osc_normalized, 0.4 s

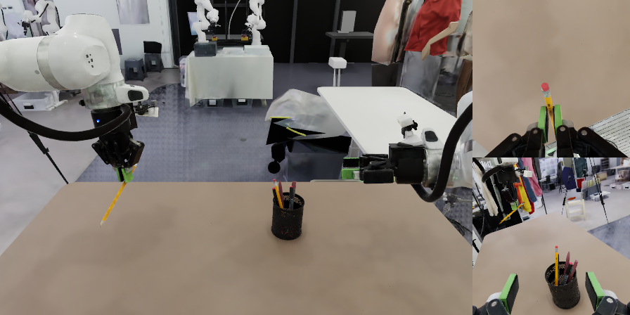R 568 -254 217, 29 94 -17, 93 -32 -19, 81. L 552 256 206, -9 -9 -99, -35 -93 11, 6. Camera -108 -11 593, 89 1 -46, 1 -100 -1

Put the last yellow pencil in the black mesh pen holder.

[0.001, 0.000, 0.001, 0.000, 0.000, 0.000, -0.99, 0.060, -0.307, 0.095, -0.120, -0.200, -0.059, 0.99]
